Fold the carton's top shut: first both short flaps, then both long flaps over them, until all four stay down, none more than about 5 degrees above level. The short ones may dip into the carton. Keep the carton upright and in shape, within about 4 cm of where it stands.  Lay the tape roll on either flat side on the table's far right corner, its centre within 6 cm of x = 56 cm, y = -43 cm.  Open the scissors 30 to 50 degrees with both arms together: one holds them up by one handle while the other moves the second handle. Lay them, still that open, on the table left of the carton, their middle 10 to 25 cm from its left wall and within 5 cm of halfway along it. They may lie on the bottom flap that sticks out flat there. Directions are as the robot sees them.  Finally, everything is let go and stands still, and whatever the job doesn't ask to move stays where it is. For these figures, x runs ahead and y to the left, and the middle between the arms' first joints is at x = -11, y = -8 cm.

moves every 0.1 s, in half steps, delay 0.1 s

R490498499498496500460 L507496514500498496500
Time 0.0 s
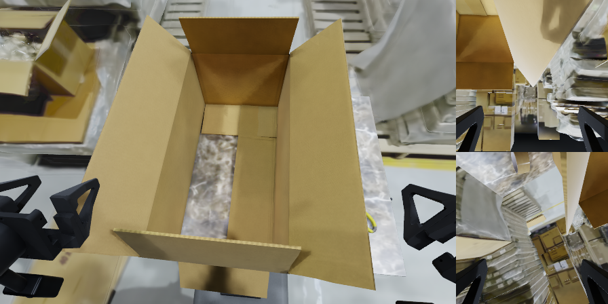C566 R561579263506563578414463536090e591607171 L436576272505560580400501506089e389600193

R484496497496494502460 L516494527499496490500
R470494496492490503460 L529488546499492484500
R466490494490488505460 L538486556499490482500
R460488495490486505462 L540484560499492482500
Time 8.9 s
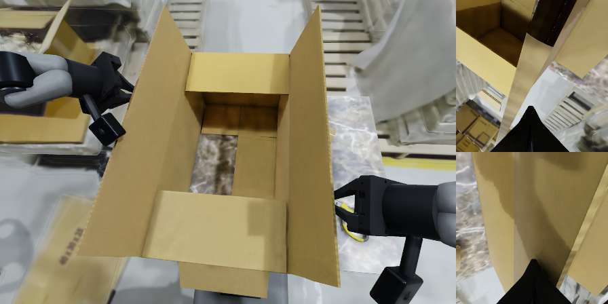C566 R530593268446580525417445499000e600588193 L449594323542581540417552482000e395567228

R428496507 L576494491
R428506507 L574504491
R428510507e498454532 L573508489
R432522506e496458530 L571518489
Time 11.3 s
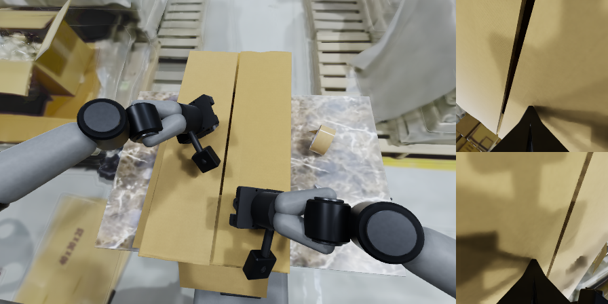C566 R495618272446580527417444498000e596575212 L485618320543581541417552483000e403562238

R502514496 L500516496
R502514496 L500516494
R502514496 L500516494
R502514496 L500516494
R502514496 L500516494
R502514496 L500516494
R502514496 L500516494
R502514496 L500516494
R506502494498502498540 L500512494
R508492494496506500540 L500506494
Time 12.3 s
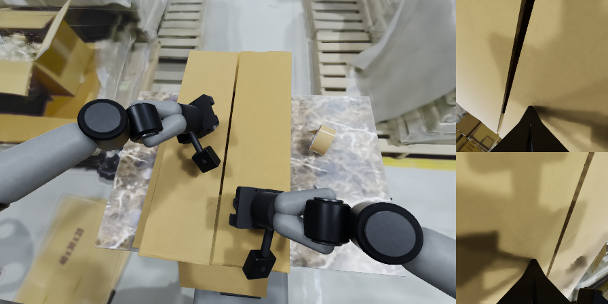C566 R494618272445579527417444498004e596575211 L485618320543580541417553484000e403562238

R525482490492510503533 L496494494496500502500
R539474489490514505514 L494482496494498502500
R554466491489518511500 L494470498492496501500
R562458494489520515500 L494460500494496498500
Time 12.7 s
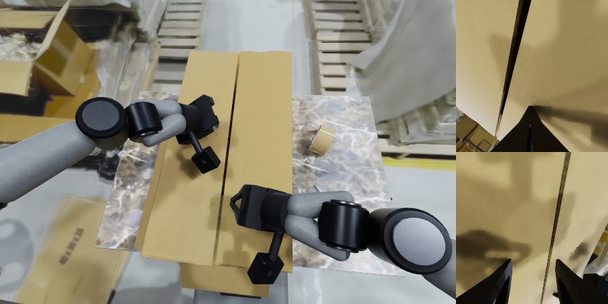C566 R499614270444579527420441507041e598578206 L484617319542582538416552481000e403561238

R548470497493514510500 L494468502
R550480499493516512500 L494474498496496498500
R562484496489518515500 L492474499492492499500
R576482497487522517500 L492472499490492497500
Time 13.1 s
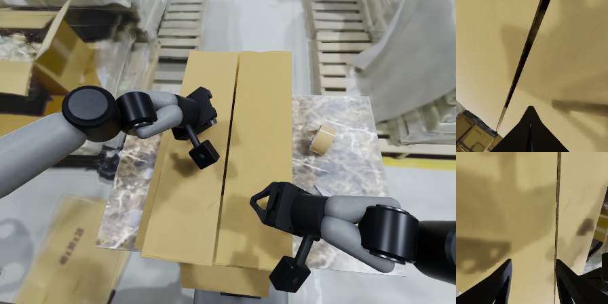C566 R509609269441576528426435519042e600588194 L484613318542584536417551477000e403559237

R578482497487522517500 L494474498490492497500
R578486495487522519500 L492482495488490495500
R578488495487522519500 L492482493486490495500
R578500495487524519500 L490480495486488495500
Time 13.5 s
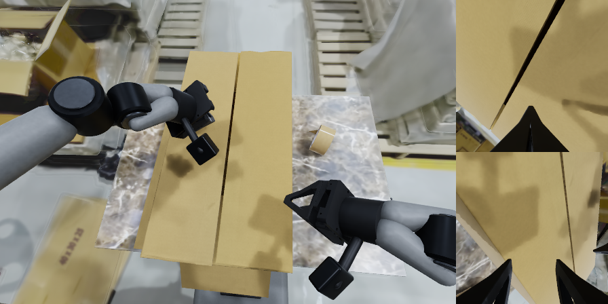C566 R525606268436570530440429538042e597600180 L483609316542586529421551466000e403558236

R578508493487524519500 L490480495486486495500
R571524489485524519500 L490480495484486495500
R565536490485526519500e463564448 L490482495484488495500
R555550486485524519500e457568451 L490480495484488495500
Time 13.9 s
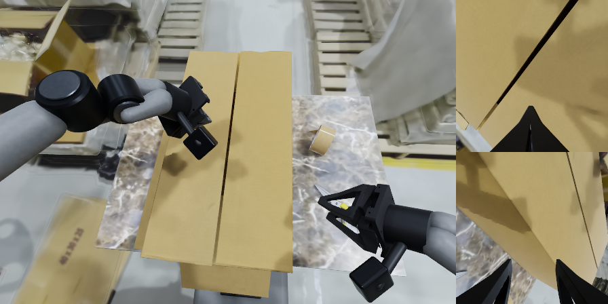C566 R539611266431565533458427554042e592609170 L481606315543588523426548453000e403557235

R545548487491522517500 L490482495486488495500
R539552489491520515500 L490482497486488495500
R535566488487520515500 L492484497486488495500
R537564490489522515500e452548465 L492484495488488495500
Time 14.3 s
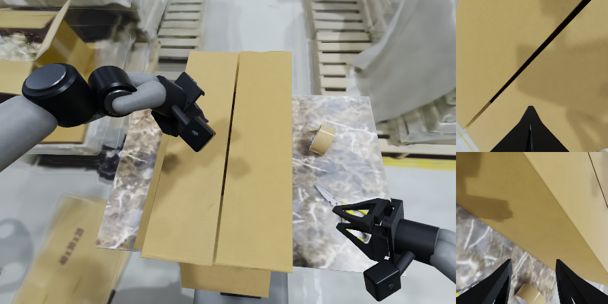C566 R545620264430561537471428564042e586617162 L480604313544588517431545444000e403556235

R539562489489522517500e446556469 L492482495488488495500
R535558488491520515500 L492484495486488495500
R535554488491520513500 L492486493486490495500
R537564490489520515500e455534479 L492484495486490495500
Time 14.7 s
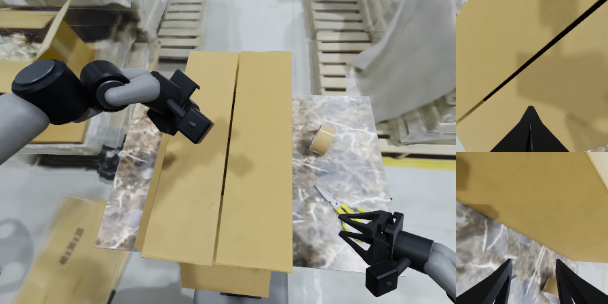C566 R552634262429557542490432573042e576625155 L479602312546588510437540433000e402555234

R540566491489522517500e449540483 L492482495486488495500
R540562493489522515500 L492482495486488495500
R542558497489522515500 L492482493486488495500
R537558514485522515500e471534510 L490482493484488495500
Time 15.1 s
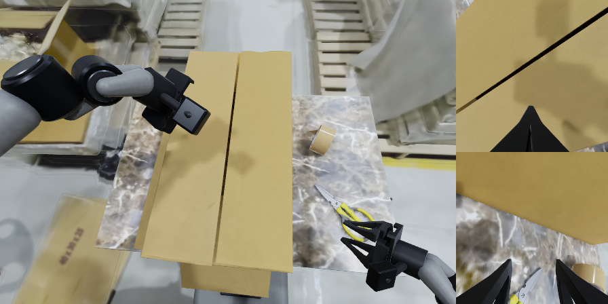C566 R558646261429553547506438578042e570630153 L478600310548588505444535425000e402554233

R538558528483524513500e472542526 L490480493482488493500
R533536550485520509500 L492480493484486493500
R530526562484516507500 L492480493484486495500
R523516571486514505500 L492482493486490495500
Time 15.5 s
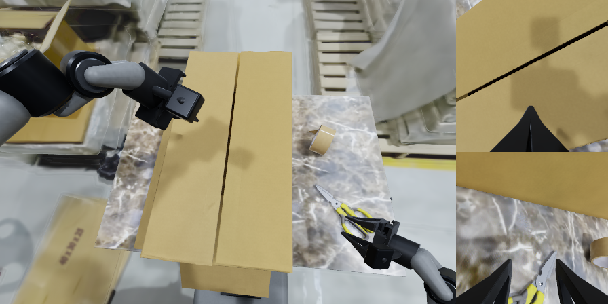C566 R563657267431553550522450584042e568635157 L476598309551586499452527417000e402554233

R521512573488512503500e520516561 L494484492486490495500
R519508573488510501500e520514565 L492484495486490495500
R519506573486510503500 L494484494488490495500
R519506573486510503500 L494484494488490495500
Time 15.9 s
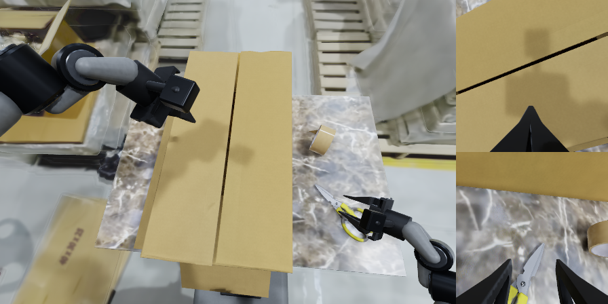C566 R566661281434556549531460586042e573637169 L475596307554584493459520411000e402553232

R519506575488510501500 L494484492488490495500
R521504575488510501500 L492484493488490495500
R521504575488512501500 L492482493488492495500
R523504577488512501500 L494484492488492495500
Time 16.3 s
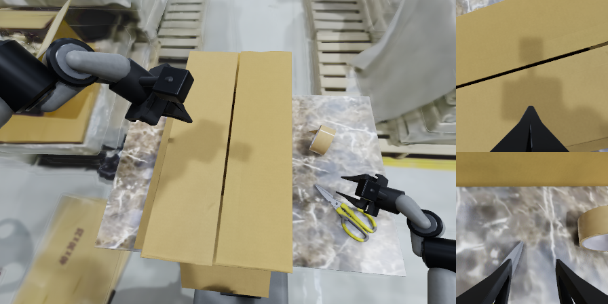C566 R568663295435560547537471588042e580635182 L474594306557582490465512407000e401553231

R521502573488510501500 L494484494488490495500
R517498549494508500500 L496488496492494497500
R515494541496506500500 L496488496494496496500
R513504539492506501500 L496488496492494497500
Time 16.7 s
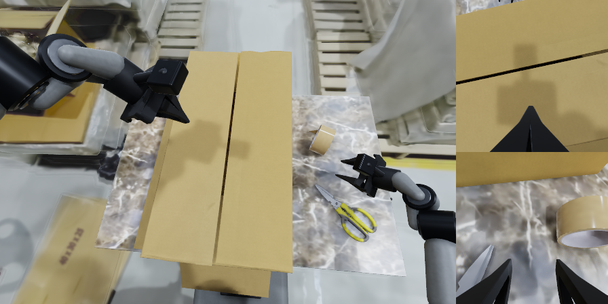C566 R571664306437563546542477588042e583632193 L474592305559579487470506405000e401552231

R512508537492508501500 L496488496492494497500
R510494535496506500500 L496488498496496498500
R508496532498506502500 L496490498496496498500
R506502524496504502500 L498490498
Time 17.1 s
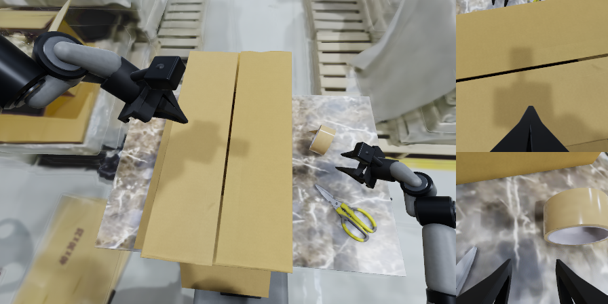C566 R572665312439565545545482588042e584630200 L473591304561578485473502404000e401552231

R505502516 L498492498
R505500514 L498492498498498498500
R505500514498502502500 L498492498
R503502514 L498492496496498498500
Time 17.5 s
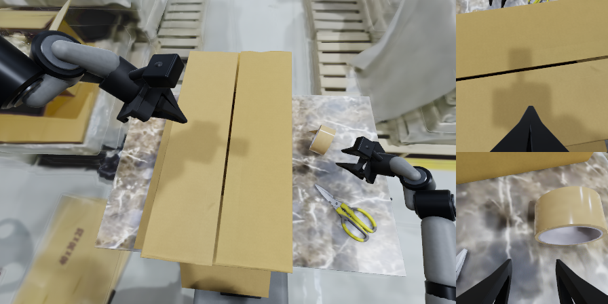C566 R573666315439566545546484587042e584629203 L473591304561578485475501403000e401552230

R501500514498502502500 L498492498
R501502514496504502500 L498494500
R501502508
hold
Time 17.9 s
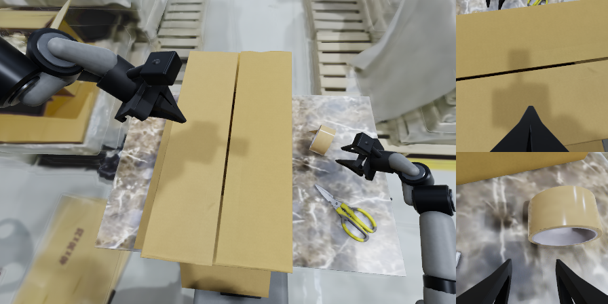C566 R573666317439566545548485587042e584629206 L473590304562577484475500403000e401552230

hold
hold
R489516509500498500500
R477530517500496500500
R467534520
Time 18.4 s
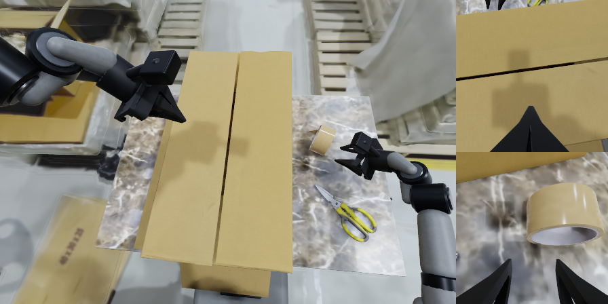C566 R572669318439567543547487587042e583629207 L473590304562577484475500403000e401552230

R475522522
R481514519
R483512517502498500500
R485512513
